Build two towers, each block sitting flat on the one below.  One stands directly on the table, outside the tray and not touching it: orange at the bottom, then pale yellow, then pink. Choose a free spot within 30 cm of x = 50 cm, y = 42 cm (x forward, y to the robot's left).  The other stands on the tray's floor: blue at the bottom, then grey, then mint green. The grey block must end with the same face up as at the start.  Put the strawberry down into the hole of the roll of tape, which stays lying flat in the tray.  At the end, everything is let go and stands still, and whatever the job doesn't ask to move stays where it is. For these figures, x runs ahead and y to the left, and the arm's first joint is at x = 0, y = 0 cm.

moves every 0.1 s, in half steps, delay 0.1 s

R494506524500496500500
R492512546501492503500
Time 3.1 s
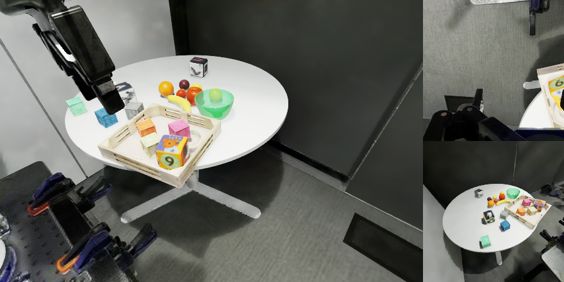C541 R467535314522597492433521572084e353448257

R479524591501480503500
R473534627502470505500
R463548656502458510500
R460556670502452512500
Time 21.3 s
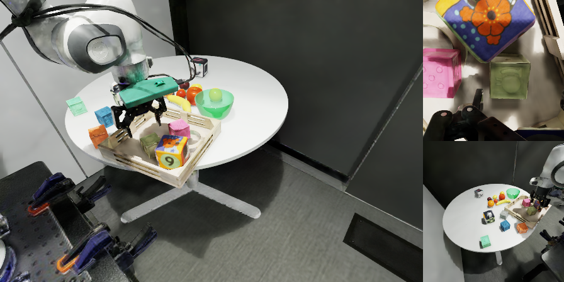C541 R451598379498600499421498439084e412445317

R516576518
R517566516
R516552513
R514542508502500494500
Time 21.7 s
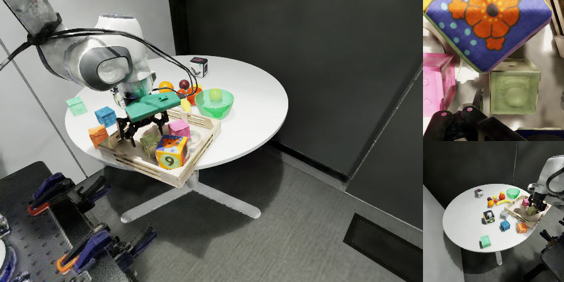C541 R451607379497600499421497439084e417450323

R512530507502500494500
R512522507500500494500
R511516509500500494460
R513512510500500494460
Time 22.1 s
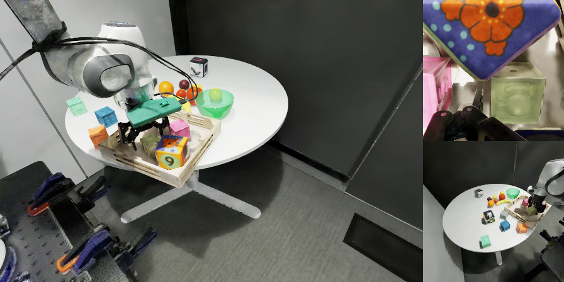C541 R451610379497600499421497439083e419452325

R513512510500500494460
R511512509500502494460
R508512508502502496460
R504512506502500496460
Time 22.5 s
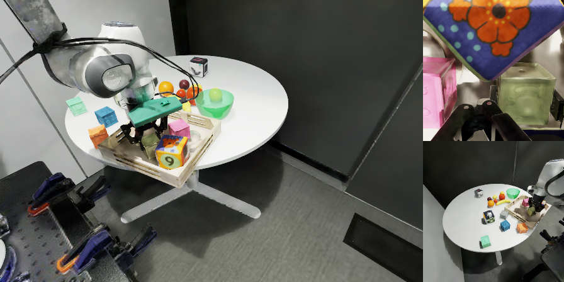C541 R452610380499600499420499439051e419452325

R503510503501500498460
R503510503501500498460
R498482499503502499460
R493454495
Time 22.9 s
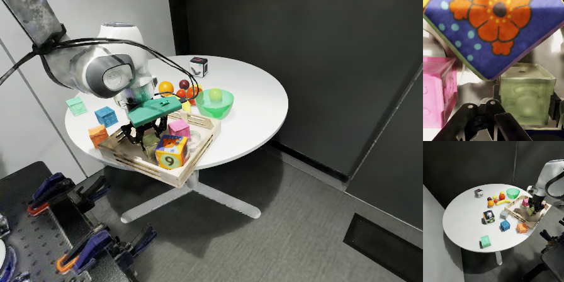C541 R452610380500600499421499439048e418452326

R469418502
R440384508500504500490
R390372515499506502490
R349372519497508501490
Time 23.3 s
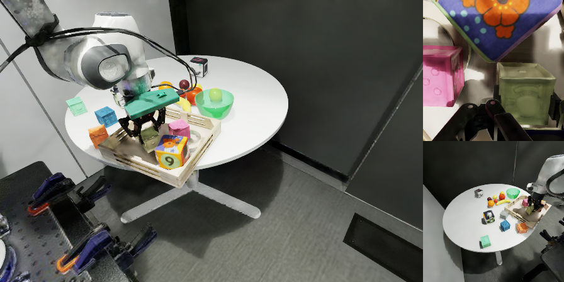C541 R450604383501600501420501440049e415449323

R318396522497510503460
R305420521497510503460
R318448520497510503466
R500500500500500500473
